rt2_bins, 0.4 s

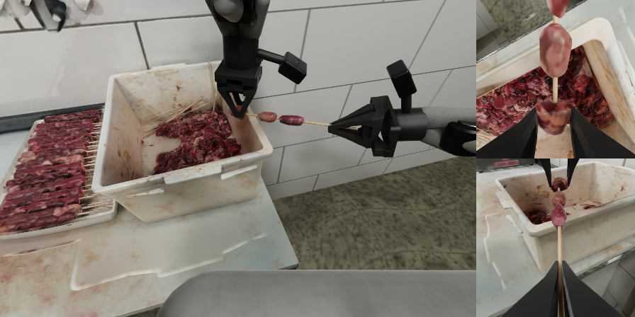R 412 -119 209, 22 95 -23, 97 -22 0, 3. L 454 59 225, 0 1 -100, -98 22 0, 28. Base. Camera 62 60 487, 70 1 -72, 0 -100 -1

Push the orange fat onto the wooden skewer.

0 128 128 128 128 128 128 255 126 120 128 128 128 127 195 128 128 128
